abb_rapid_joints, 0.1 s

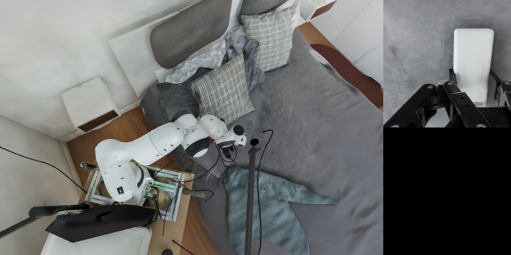R joints -50 75 -3 -84 12 158 -13, 362 -501 13, 0 1 -100, 74 67 0, 42. Camera -40 -313 1373, 34 7 -94, 20 -98 0
MoveAbsJ [-49.9,74.7,-3.2,-84.0,11.6,158.3,-13.2], vmax, fine, tool0;
g_MoveTo 41.9;

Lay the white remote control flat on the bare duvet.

MoveAbsJ [-50.0,75.3,-3.1,-83.2,11.6,158.3,-13.3], vmax, fine, tool0;
g_MoveTo 1.5;
